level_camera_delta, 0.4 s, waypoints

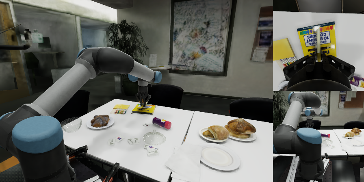R 42 453 1170, -1 100 -2, 91 0 -41, 14. Camera 512, -1 28 96, 100 2 0

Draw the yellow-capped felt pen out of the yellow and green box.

R500507501500500500486
